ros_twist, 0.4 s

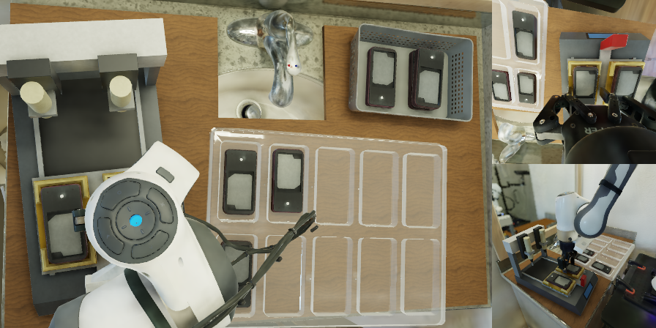R 416 225 94, -1 0 -100, -17 98 0, 70. Camera 435 236 868, 8 -23 -97, 6 -97 23

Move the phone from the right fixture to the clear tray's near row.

twist: {linear: {x: -0.001, y: 0.000, z: 0.000}, angular: {x: 0.00, y: 0.00, z: 0.00}}
gripper: {position: 0.069}
